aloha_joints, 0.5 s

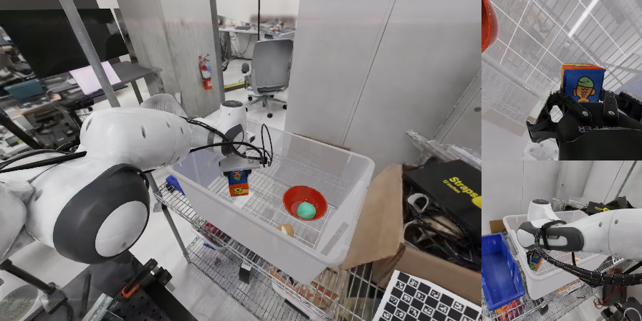R joints 11 71 0 -51 0 124 -33, 773 158 57, 2 1 -100, -69 72 -1, 72. Camera 328 -232 671, 58 48 -65, 61 -79 -4
[0.196, 1.245, 0.005, -0.886, 0.000, 2.160, -0.573, 0.81]

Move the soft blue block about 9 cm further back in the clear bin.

[0.182, 1.269, 0.008, -0.839, 0.002, 2.128, -0.598, 0.36]
